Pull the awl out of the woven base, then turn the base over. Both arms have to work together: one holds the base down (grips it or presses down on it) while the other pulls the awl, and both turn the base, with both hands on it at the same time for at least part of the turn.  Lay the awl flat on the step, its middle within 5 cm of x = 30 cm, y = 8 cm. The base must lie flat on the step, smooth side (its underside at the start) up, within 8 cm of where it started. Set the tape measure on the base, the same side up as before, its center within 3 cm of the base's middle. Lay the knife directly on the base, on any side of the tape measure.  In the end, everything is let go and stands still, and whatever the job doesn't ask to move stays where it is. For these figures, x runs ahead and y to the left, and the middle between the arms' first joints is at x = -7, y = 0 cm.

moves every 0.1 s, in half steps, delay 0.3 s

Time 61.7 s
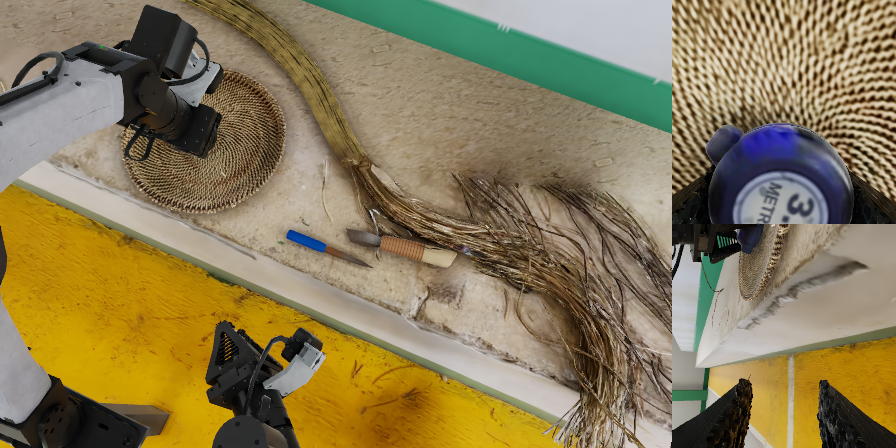C571 R462676280461532586537591483036 L445681353506597525592505462057

L518506505504508492531
L518506505504508492527
L513504501501506494500
L511504502501506494500
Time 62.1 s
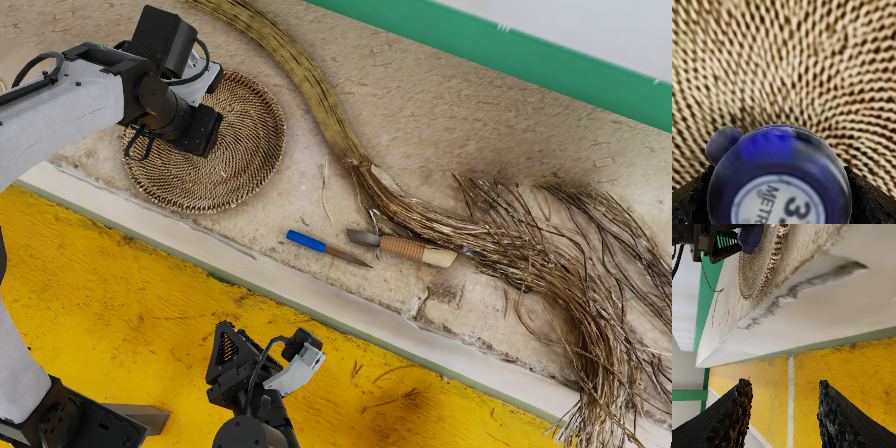C571 R462676280461532586537591483036 L446681354507596526592504462085

L511504502504506495500
L511504502501506494500
L513482501502506496500
L514460500502508496500
L537426486502520496500
L559394473503532498500
L576390459504540502500
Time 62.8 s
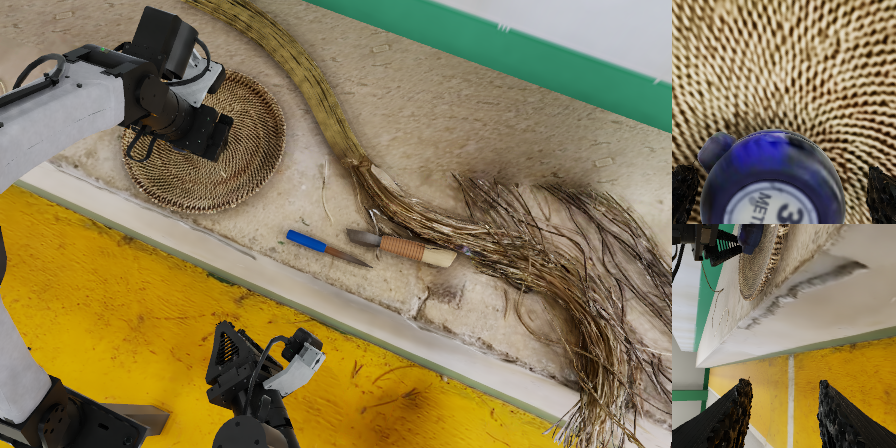C571 R462676280461532586537591483036 L446681354507596526592504461087

L577396446503544505500
L558418447501536504500
L552438442499536506500
L553446440500538507500
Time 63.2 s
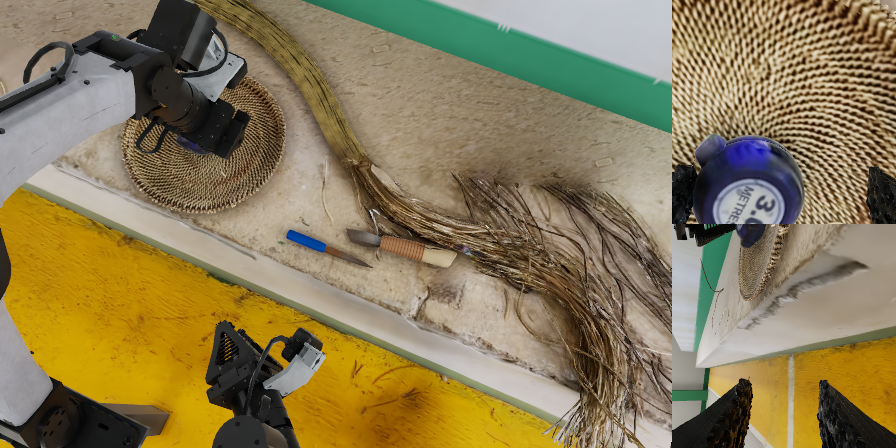C571 R462676280461532586537591483036 L457672351512595528584505446087

L545446453502534506500
L554442455503536505500
L557442455505538504500
L544450459503532505500
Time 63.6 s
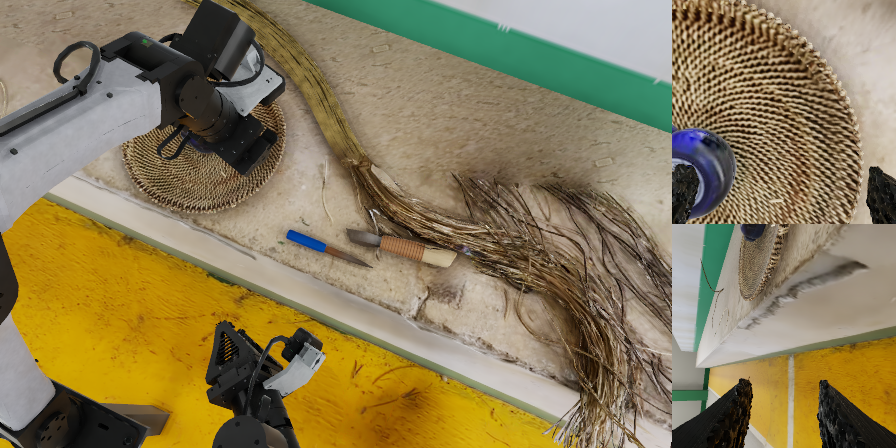C571 R462676280461532586537591483036 L467669343513596523572507430087

L550460453502536506500
L551464452503538508500
L543468460502532506500
L549476455501536509500
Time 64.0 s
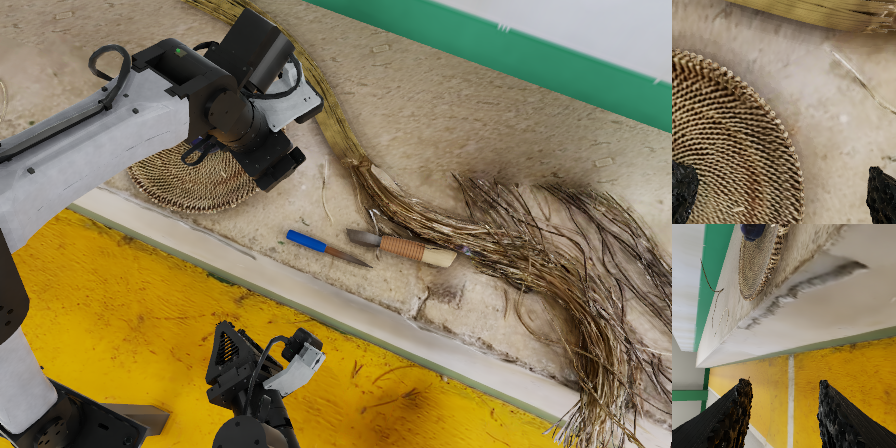C571 R462676280461532586537591483036 L476666338517596523558509419087

L553484453501538512500
L542488458498532511500
L545490453499534513500
L547488455499536513500
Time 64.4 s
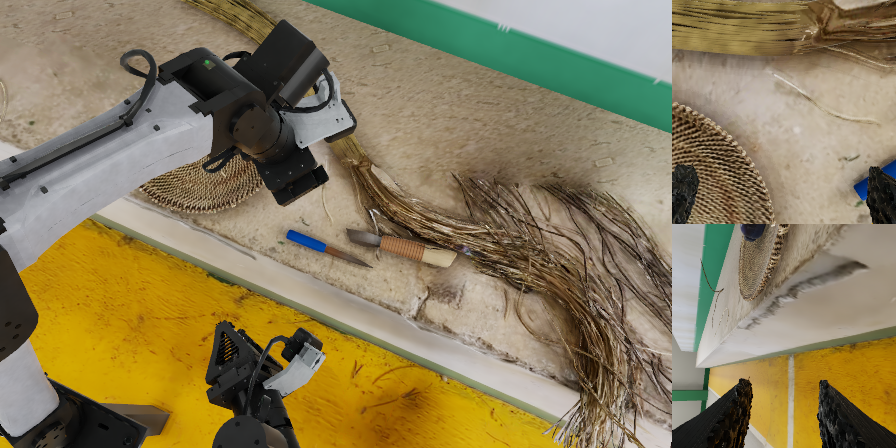C571 R462676280461532586537591483036 L486663332520595522542512410087

L537488462499532513500
L544490454499536513500
L544492452500538514500
L534492459499532513500
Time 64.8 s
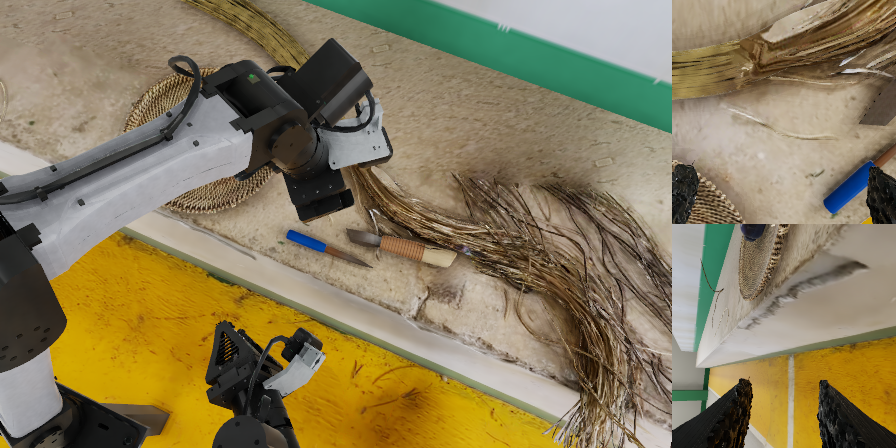C571 R462676280461532586537591483036 L496663326521596520525514404087

L539494455499536513500
L537496455500536514500
L531496461499532513500
L527500459499530513500
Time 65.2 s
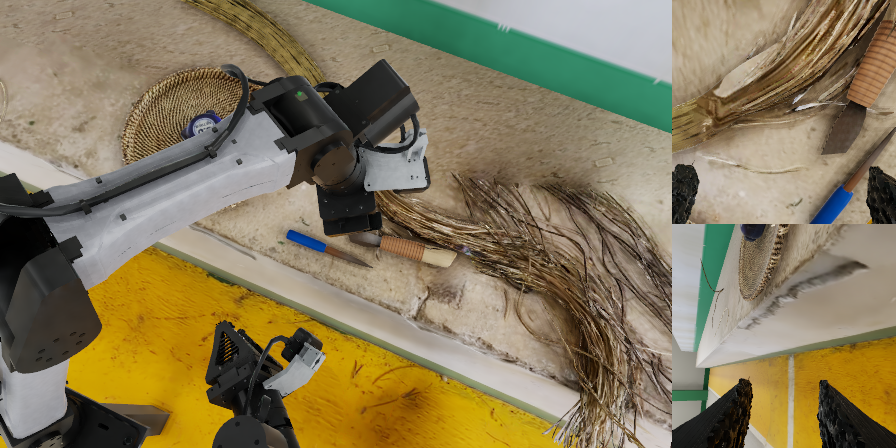C571 R462676280461532586537591483036 L505663321522596517507516402087

L518502463499528513500
L517500468499526513500
L514500471499522513500
L508498473498518511500
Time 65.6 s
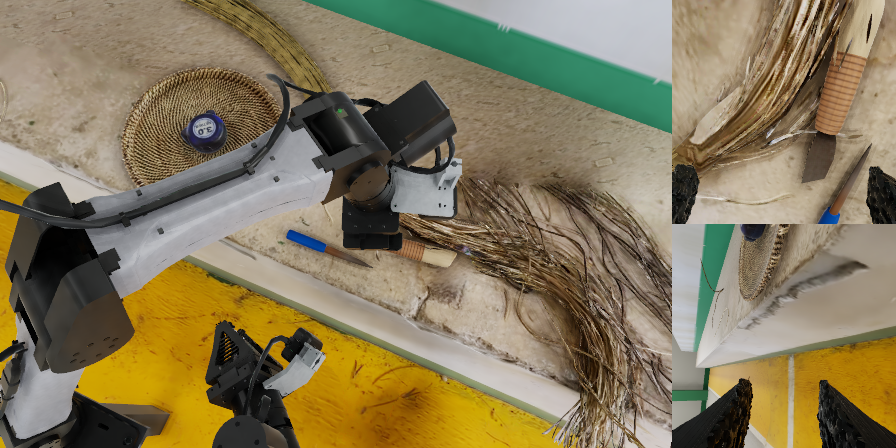C571 R462676280461532586537591483036 L513665316522596515491517402087

L500498476498516511500
L497498478498514511500
L499496481500512510500
L501498480499512508500
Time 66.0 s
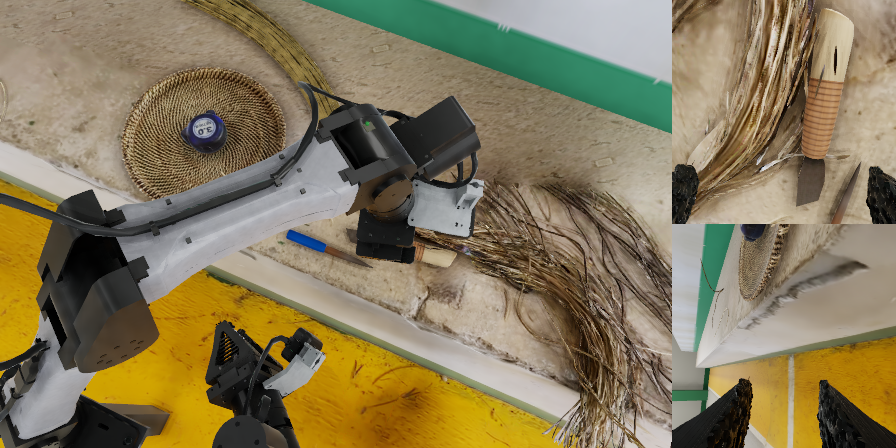C571 R462676280461532586537591483036 L517666313521597513481518403087

L499498478499512508500
L496496483499510508500
L492494486499506508500
L489492488499504508500
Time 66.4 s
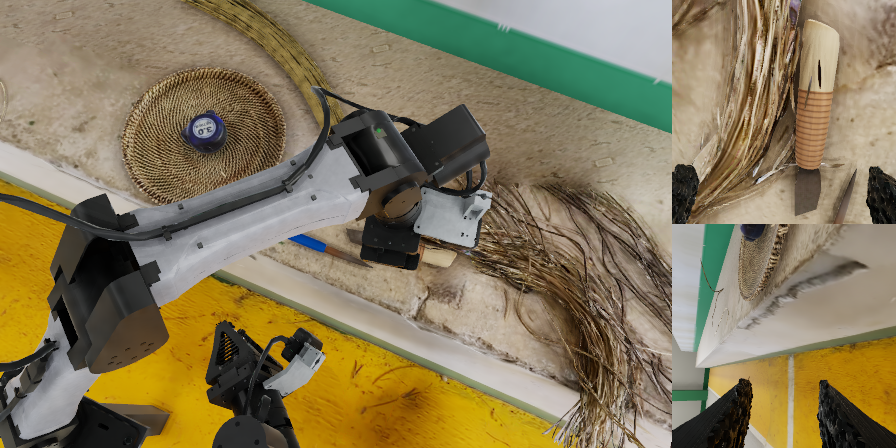C571 R462676280461532586537591483036 L519667312521597513475518405087

L488490489499502508500
L488492489499502508500
L488492489499502508500
L487494492497502507500
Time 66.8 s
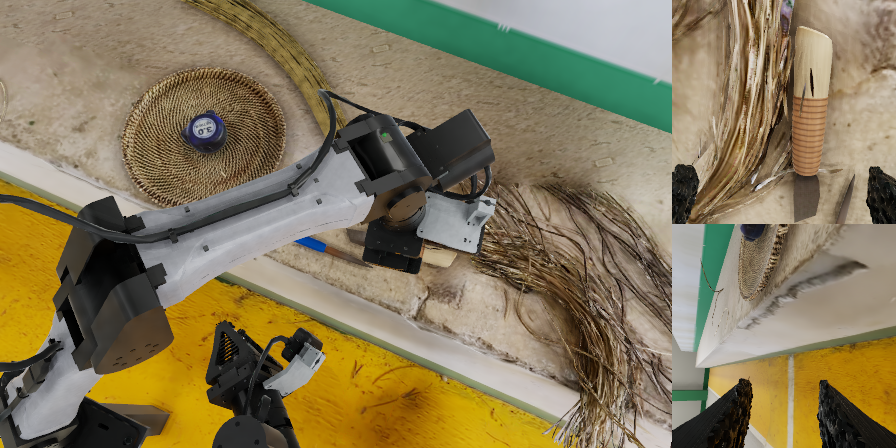C571 R462677280461532586537591483036 L519667311521597513473518405087

L488498494497500507500
L492500499
L494502499
hold
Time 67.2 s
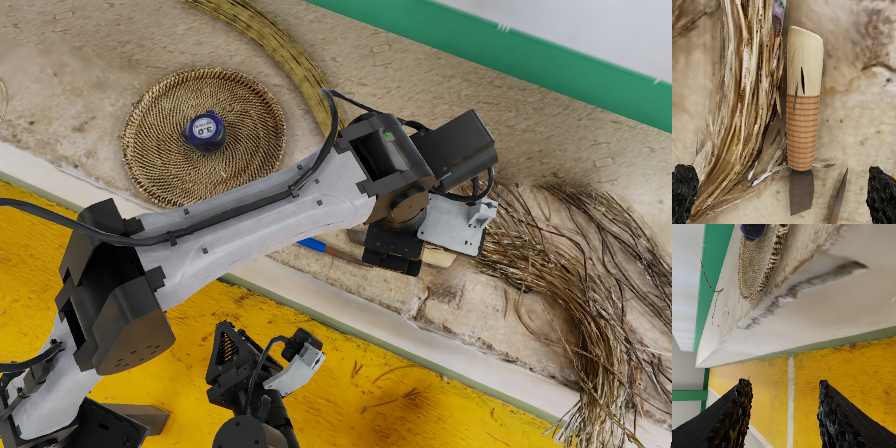C571 R462677280461532586537591483036 L518666310519598511472517405087

hold
hold
hold
L501512502500498500465
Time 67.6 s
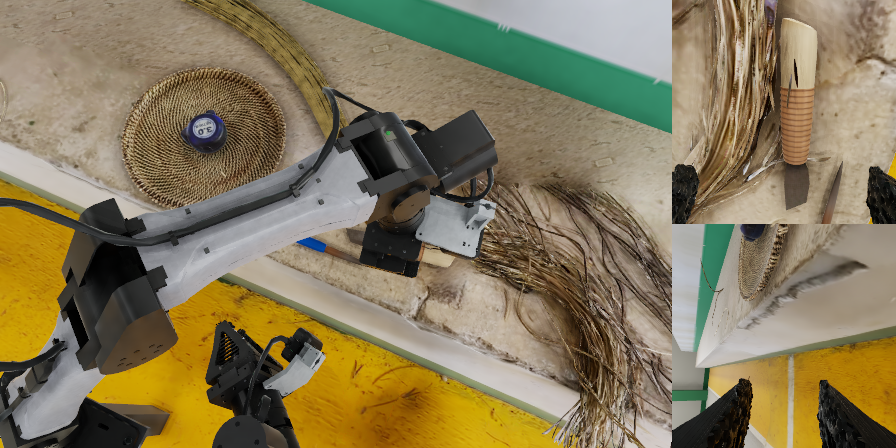C571 R462677280461532586537591483036 L518666310517598511472515405087

L503522500499498498465
L504546502499496498481
L506562501
L511552505502496496500
L517544507503496493500
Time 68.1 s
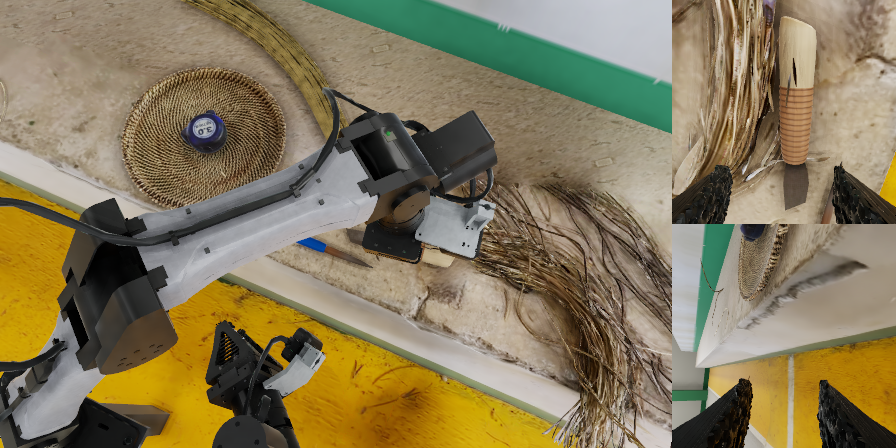C571 R462677280461532586537591483036 L517668309516598510472514405053

L519540509504496492500
L517540507503496493500
L513540505503494493500
L513534505501494494500
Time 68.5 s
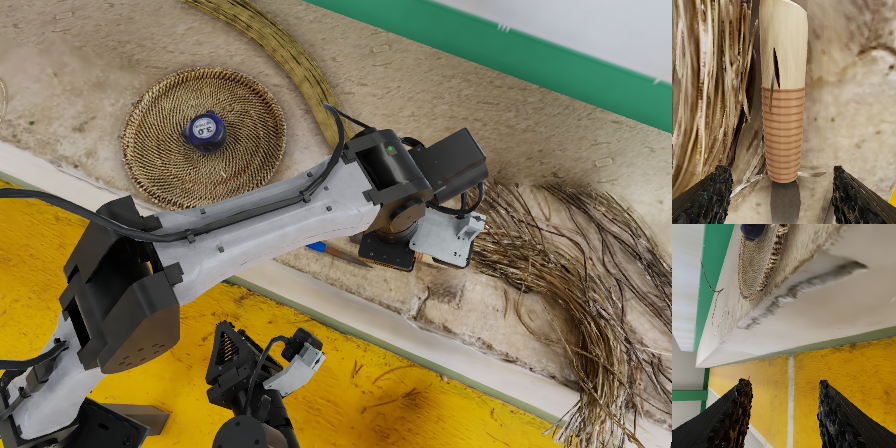C571 R462677280461532586537591483036 L516674309515598509471513405053

L511530505501494494500
L513526505503496493500
L511528505501496494500
L508528504502496496500
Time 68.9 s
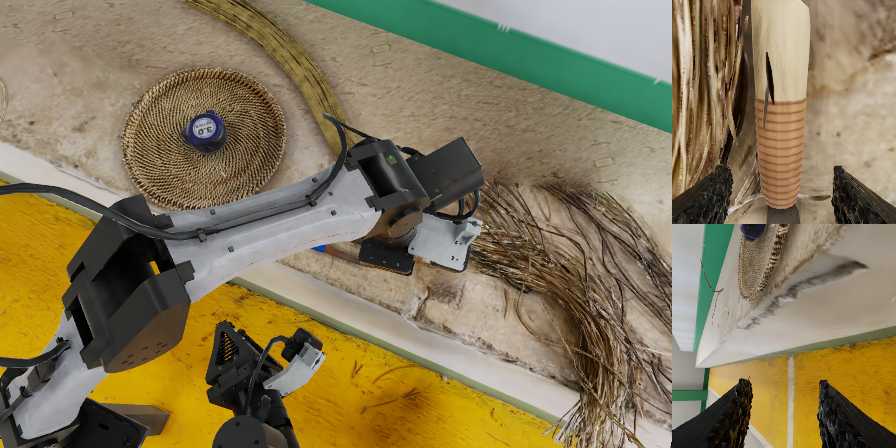C571 R462677280461532586537591483036 L517679309515598509472513405053

L511522505502496496500
L508518504502496496500
L508514504502496496500
L507512503502496496500
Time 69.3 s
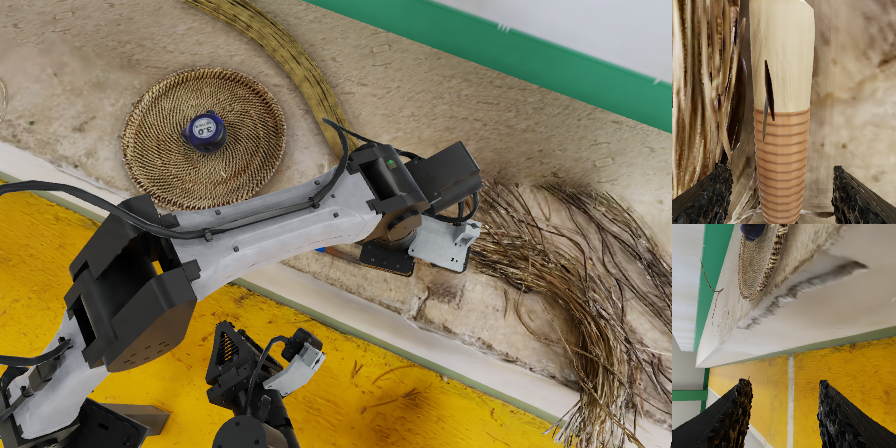C571 R462677280461532586537591483036 L517682309516598510472514405053

L507512503
L505512504
L505508504
L505506504
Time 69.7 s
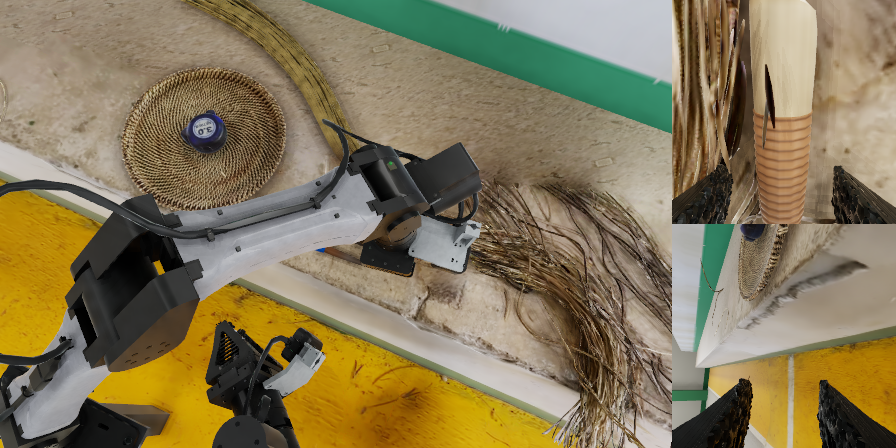C571 R462677280461532586537591483036 L518683309516598510472514405053

L505506504
L507506503500498497460
L505506504500498497460
L504504502502498499466
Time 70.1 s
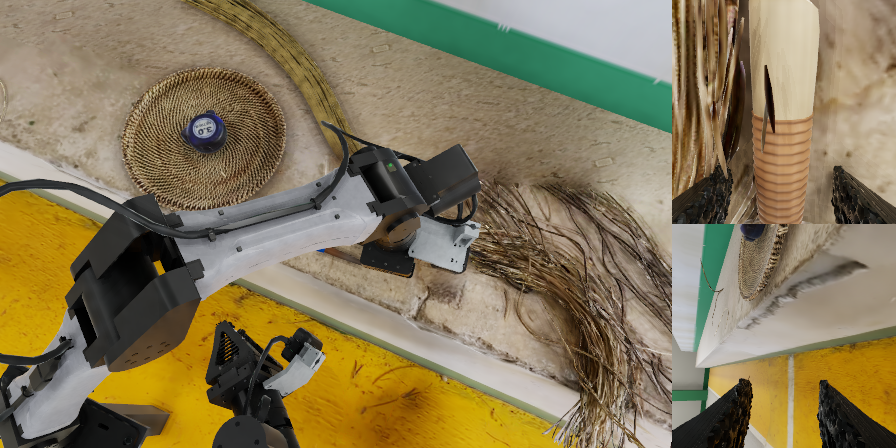C571 R462677280461532586537591483036 L518683309516598510473514405053

L501504502500498500478
L500504500500498500478
L500504500500500500478
hold
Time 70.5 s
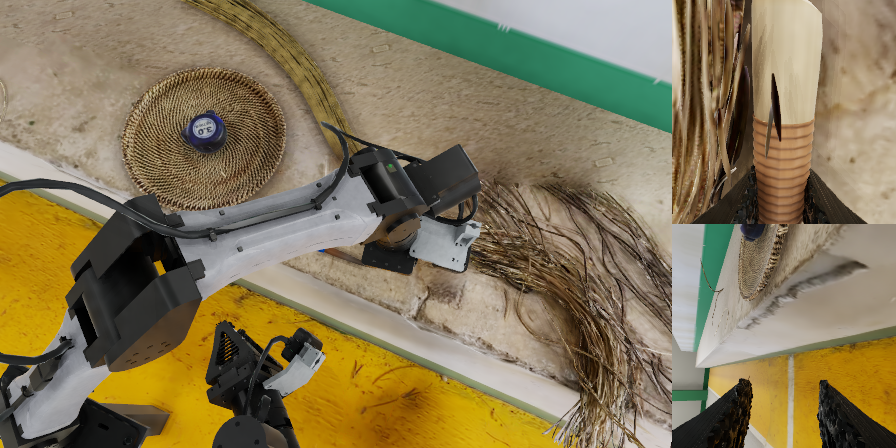C571 R462677280461532586537591483036 L518683309517598510474515405023

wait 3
L498482501
L497460502
L471428511500496500490
L448396520500494500490
L426388530502490499490
L408380536502488496490
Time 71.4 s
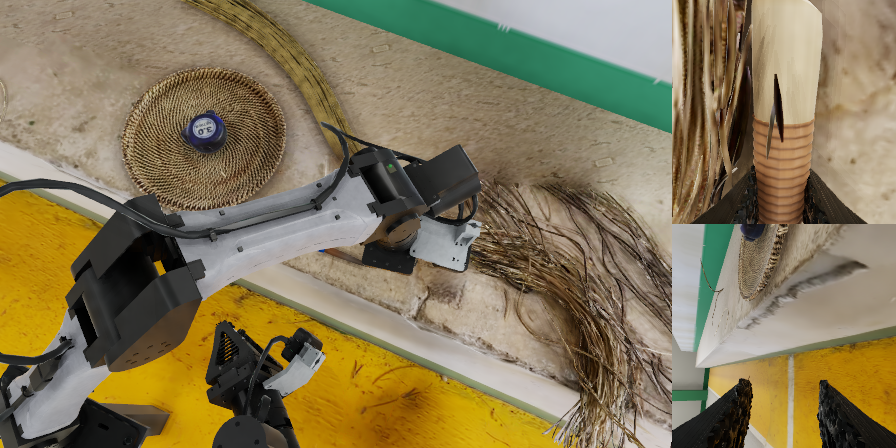C571 R462677280461532586537591483036 L518683309517598510474515405023

L403390536502488496490
L403410532500490497490
L404428526502494499490
L405440521500496500490
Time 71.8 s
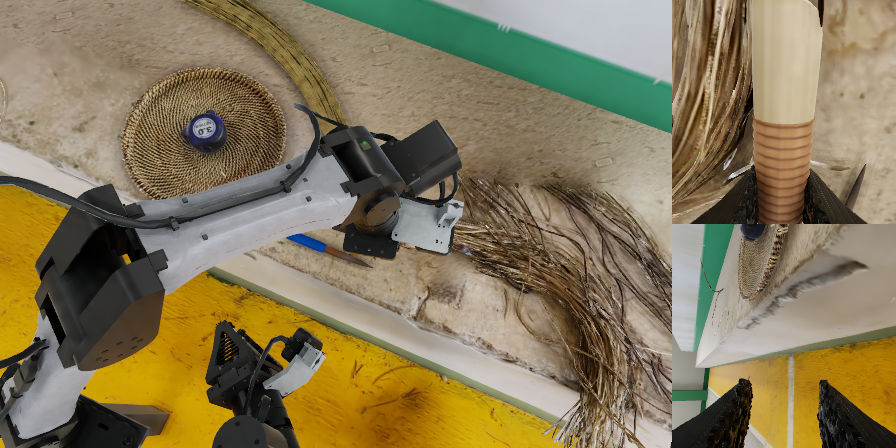C571 R462677280461532586537591483036 L508674314516598512481515403022

L407440524502496496490
L410438529504496495490
L414438531505496494490
L418440533506496491490
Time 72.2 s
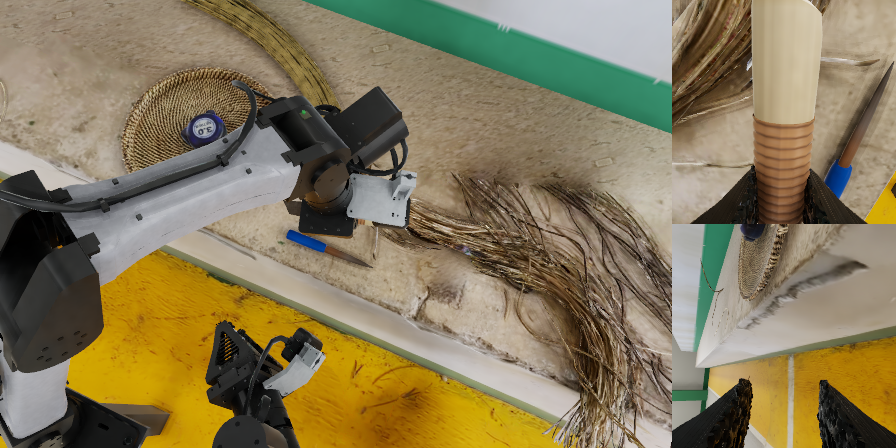C571 R462677280461532586537591483036 L494671319513599511488513402022

L417444532506496491490
L419448530506498491490
L423450532506498491490
L424452531506498488490
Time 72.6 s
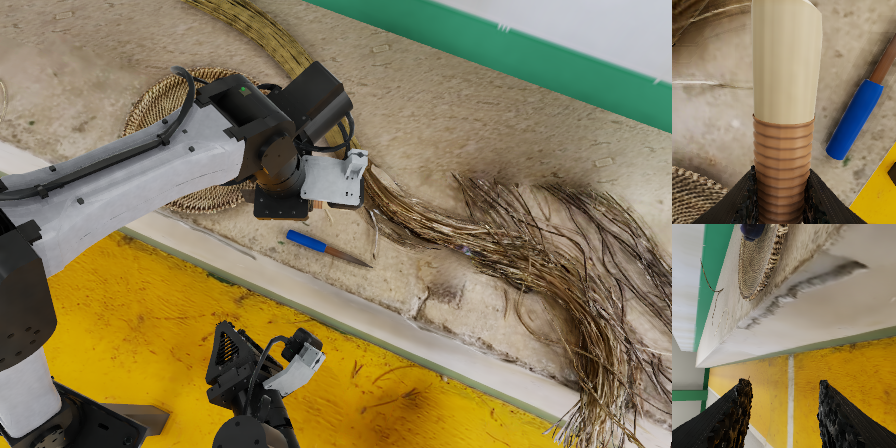C571 R462677280461532586537591483036 L479670324510599512495512401022

L427454529506498488490
L426458527506498488490
L427460529506500488490
L429464528506500488490
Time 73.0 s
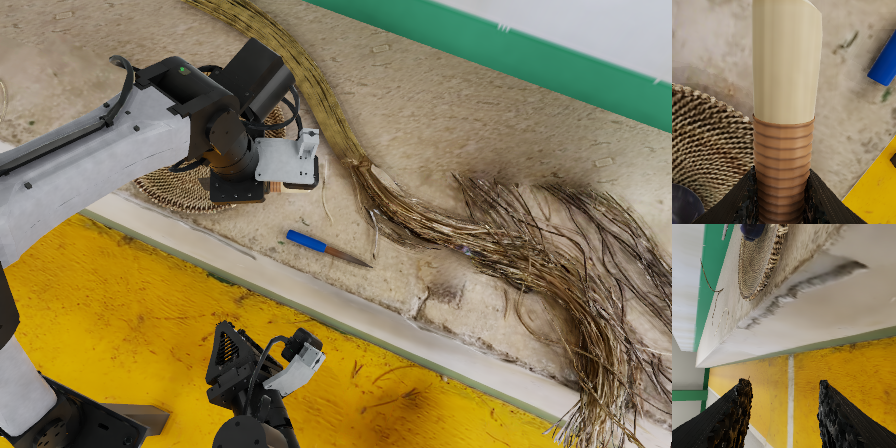C571 R462677280461532586537591483036 L465670329508599512503512401022

L438482524506502488490
L452494519508502490490
L466500514508504490490
L482490515509506489490
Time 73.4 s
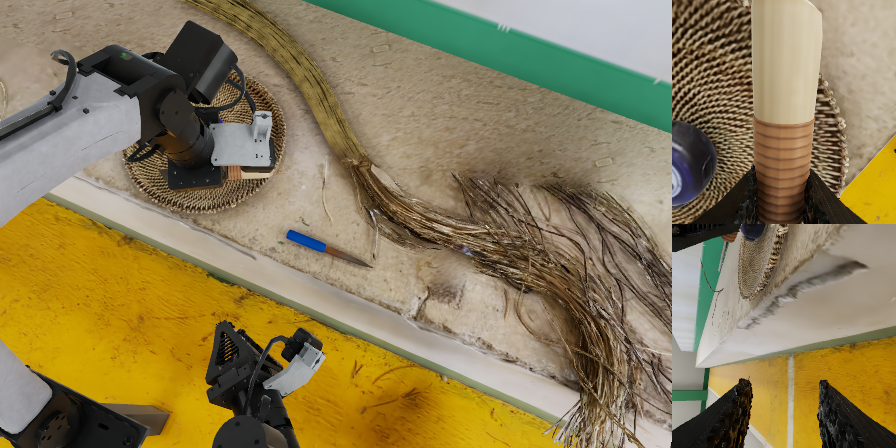C571 R462677280461532586537591483036 L452671334508599513509512401022

L493490515509508489490
L502490510509508489490
L507494507506508488490
L508494504505508489490
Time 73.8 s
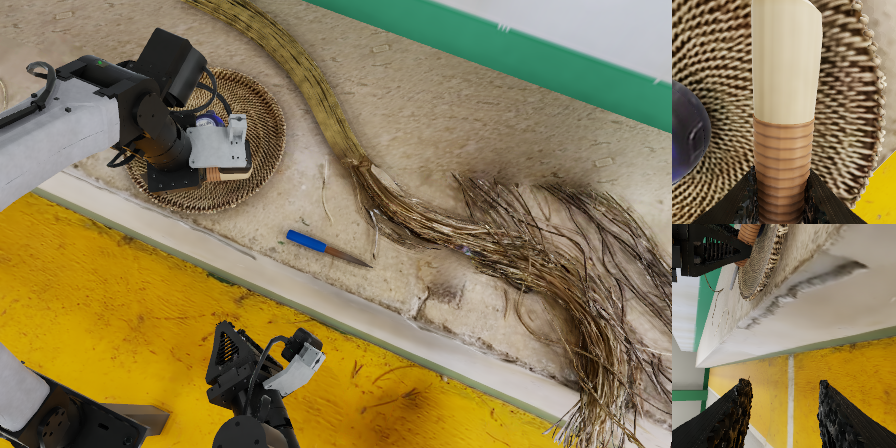C571 R462677280461532586537591483036 L446677335507599514511513401022

L507492507505506489490
L508496504504506492490
L506500505504506492490
L503504505505506494490
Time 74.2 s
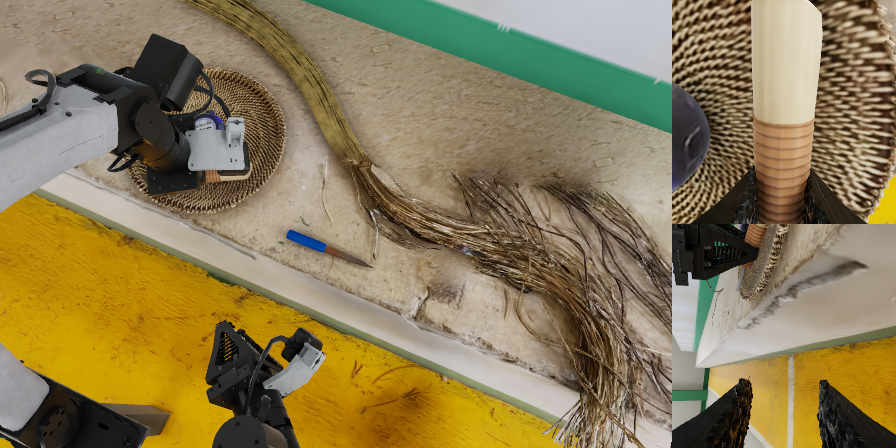C571 R462677280461532586537591483036 L446679336509599514510514401022

L503504505504506495490
L505502504505506497490
L505500504503506498490
L505500504503506498490
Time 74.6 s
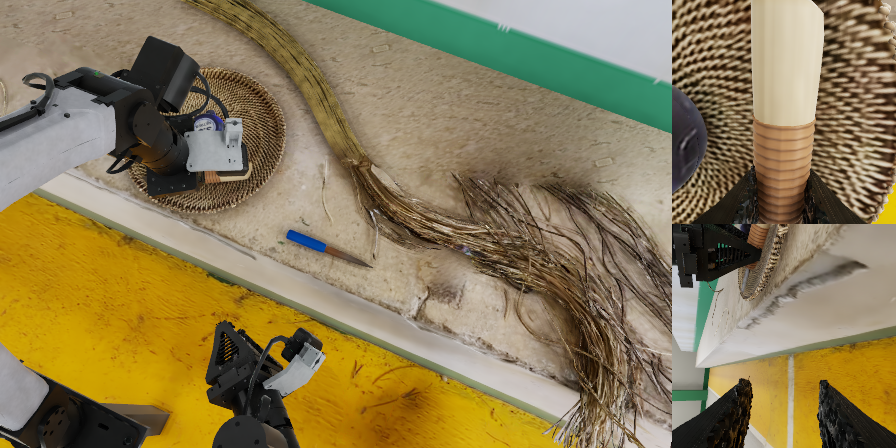C571 R462677280461532586537591483036 L446680336511598515511514401022

L505500504503506498490
L505500504503506498490
L505500504503506498490
L505500504503506498490
L505500504503506498490
L505500504503506498514
L505500504503506498514
L505500504503506498513
L505502494499506496500
L505502494498506497500
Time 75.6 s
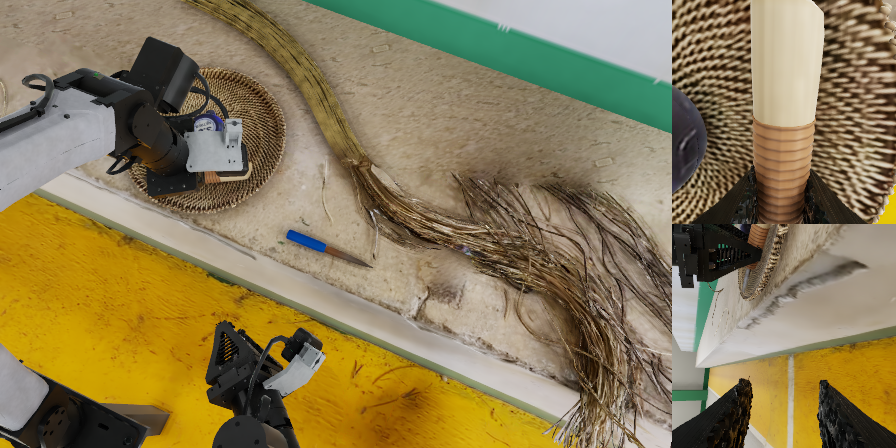C571 R462677280461532586537591483036 L446680337511598517511516402034

L505502494498506497500
L505480494498506497500
L505460494498506497500
L506418491501506494500
L506376491504506492500
L501342484514506488500
L499320474523506484500
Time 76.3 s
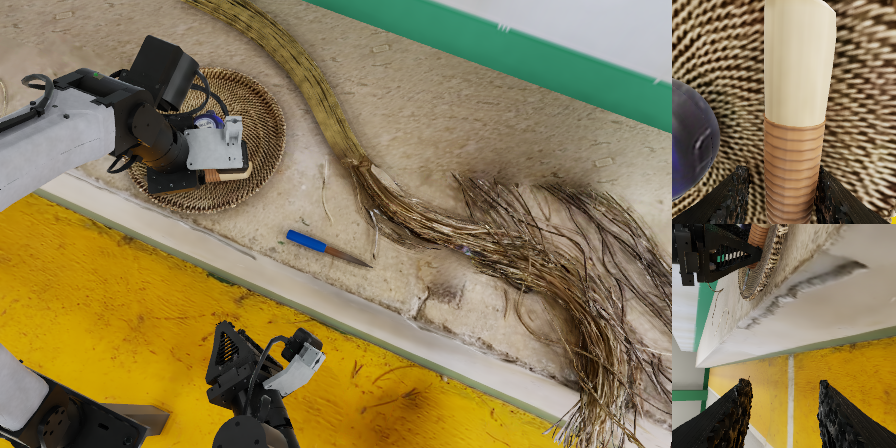C571 R462677280461532586537591483036 L446679337510598517511516402035

L497360468518506487500
L496390466514506488500
L495412469510506490500
L498432472507506493500
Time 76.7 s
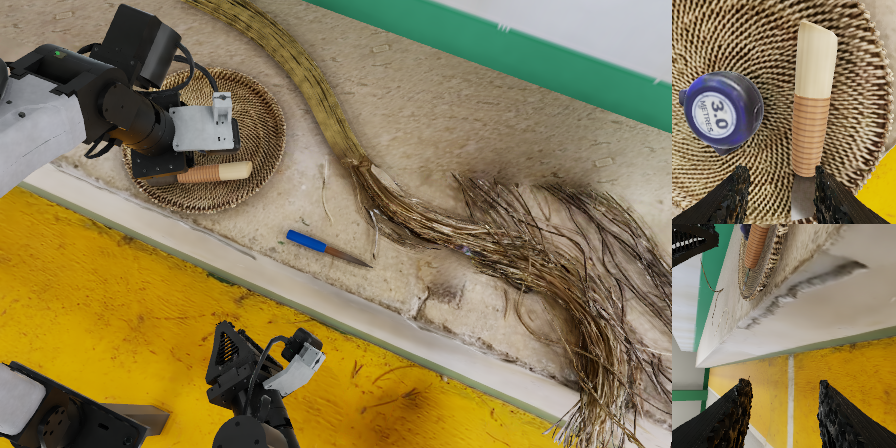C571 R462677280461532586537591483036 L446660337515595528512526404035

L500438476506506491500
L501450480504506492500
L502458482503508493500
L502460482503506493500
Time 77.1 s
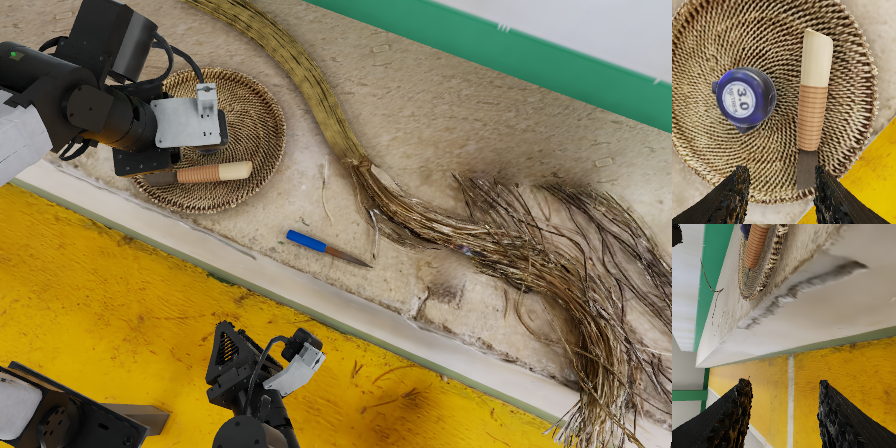C571 R462677280461532586537591483036 L445654336516594531512530405035

L502460482503506493500
L502462486504506495500
L501472492502506496500
L503486498
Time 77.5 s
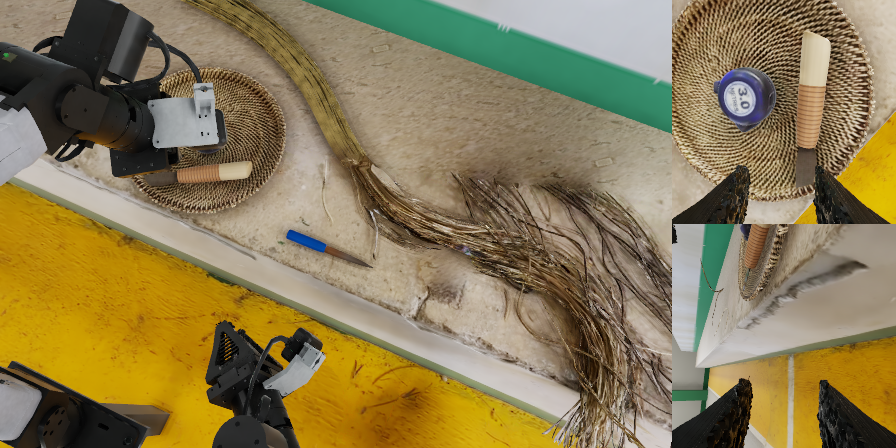C571 R462677280461532586537591483036 L445652335517593531512529405035

hold
hold
hold
L498500504
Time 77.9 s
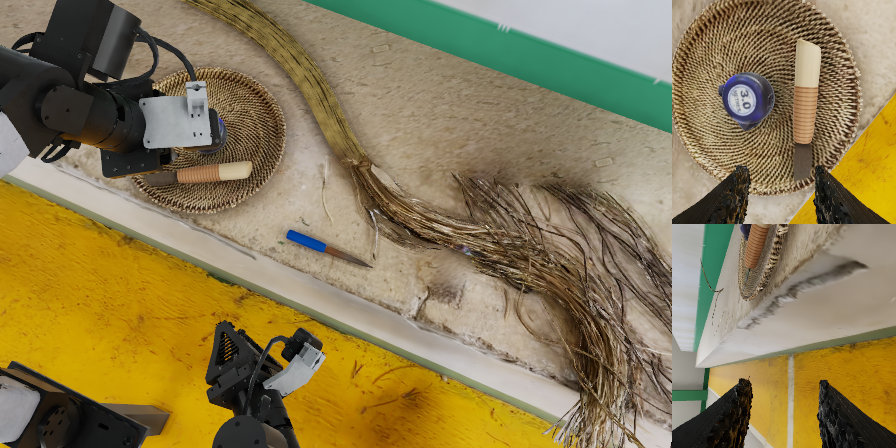C571 R462677280461532586537591483036 L445649333520593531510530405035

L498500504
hold
hold
hold
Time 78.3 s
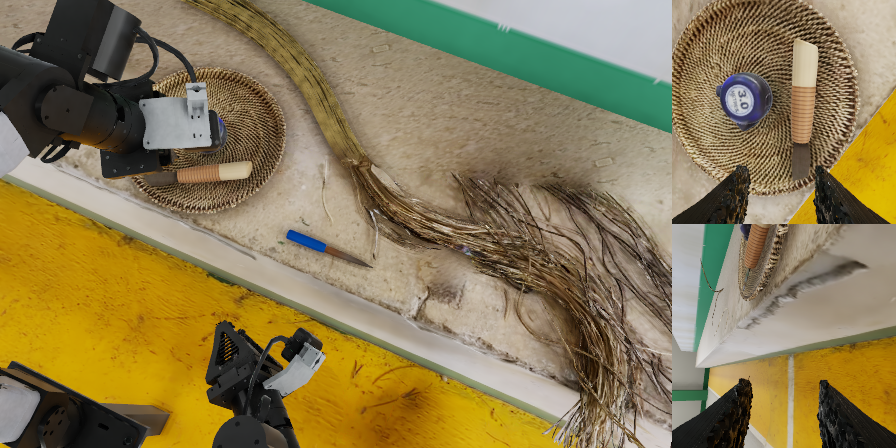C571 R462677280461532586537591483036 L445649333520593531509530405035

hold
hold
hold
hold
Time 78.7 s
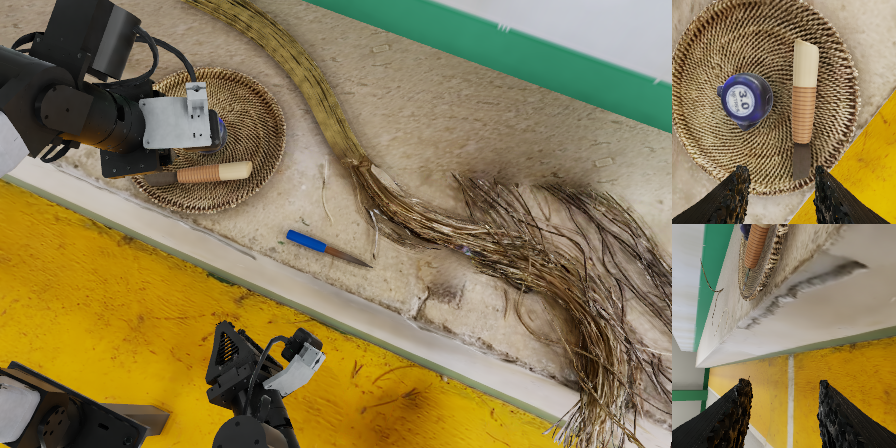C571 R462677280461532586537591483036 L445649333520593531509530405035

hold
hold
hold
hold
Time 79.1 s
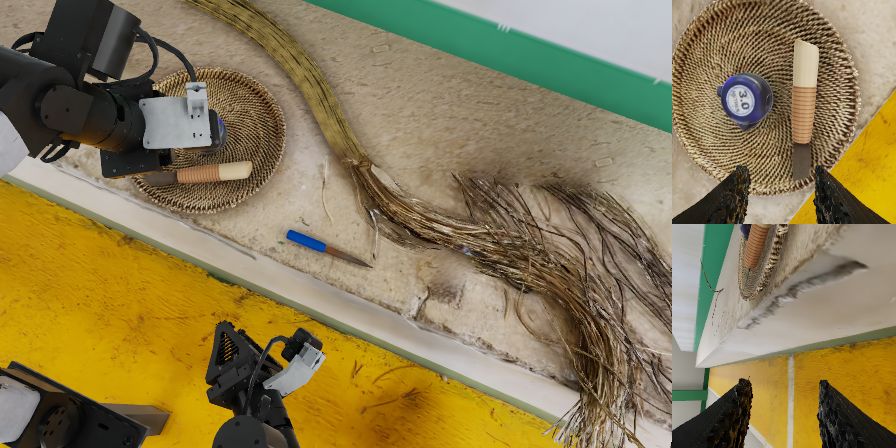C571 R462677280461532586537591483036 L445649333520593531509530405035

done
